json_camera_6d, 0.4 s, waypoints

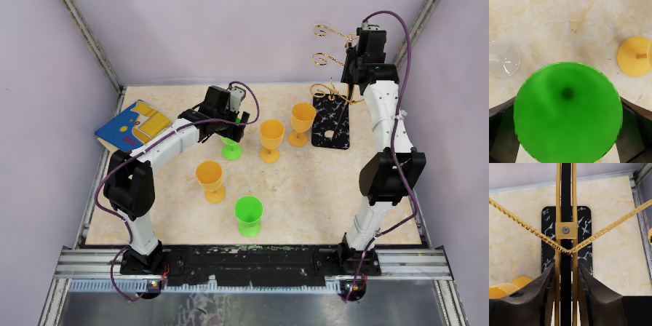R 339 -281 916, 15 -44 88, 99 12 -11, 19. L -45 -120 997, 38 -20 90, 86 44 -27, 81. Camera 954, -3 -48 -87
{"right": {"position": [0.339, -0.281, 0.916], "rotation": [0.062, -0.888, -0.455, 0.987, 0.123, -0.106], "gripper": 0.019}, "left": {"position": [-0.045, -0.120, 0.997], "rotation": [0.343, -0.878, -0.335, 0.859, 0.438, -0.267], "gripper": 0.081}}

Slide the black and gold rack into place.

{"right": {"position": [0.337, -0.277, 0.895], "rotation": [0.044, -0.888, -0.459, 0.991, 0.097, -0.094], "gripper": 0.000}, "left": {"position": [-0.114, -0.145, 0.974], "rotation": [0.240, -0.909, -0.341, 0.926, 0.320, -0.202], "gripper": 0.070}}
